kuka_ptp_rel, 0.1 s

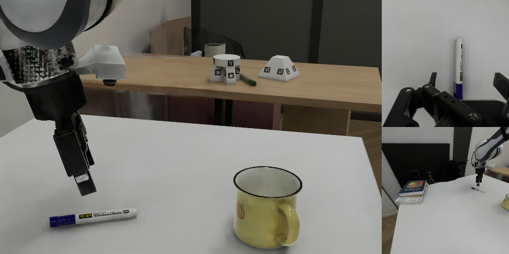R joints -5 45 1 -90 -9 123 -26, 637 -74 73, -22 -11 -97, -46 89 1, 88. Camera 350 469 381, 22 -91 -35, -97 -24 0

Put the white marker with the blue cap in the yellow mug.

PTP_REL {A1 -0.02, A2 -0.03, A3 -0.01, A4 -0.06, A5 0.02, A6 0.05, A7 -0.05}
GRIP(88.6)
